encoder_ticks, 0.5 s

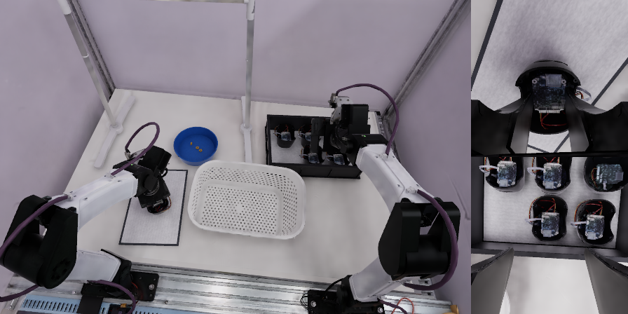R joints 7 93 71 -22 -1 0, 433 -250 167, 72 9 -69, 12 -99 0, 78. L joints -17 79 42 -36 -21 -46, 251 267 50, 38 24 -90, 55 -84 1, 35. Camera -128 1 874, 56 3 -83, 9 -100 3
2127,3109,2860,1798,2040,2050,78,1858,2943,2527,1643,1812,1521,35

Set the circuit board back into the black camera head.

2127,3109,2860,1798,2040,2050,77,1862,2960,2529,1640,1817,1522,23
